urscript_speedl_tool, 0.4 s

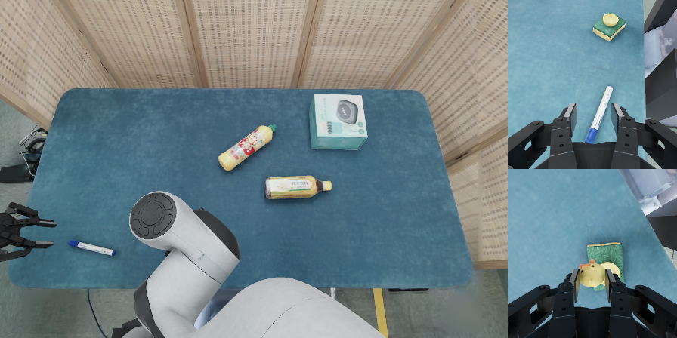R -143 721 88, -1 100 3, -58 2 -82, 29. L -507 706 93, 64 76 3, 18 -11 -98, 40. Camera 853, 1 93 36, 100 -1 0

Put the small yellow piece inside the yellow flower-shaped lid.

speedl(in_tool([-0.016, 0.023, 0.031, 0.00, 0.00, -0.01]), a=5) # right
rq_move(255) # right
speedl(in_tool([0.000, 0.000, 0.000, 0.00, 0.00, 0.00]), a=5) # left
rq_move(136) # left
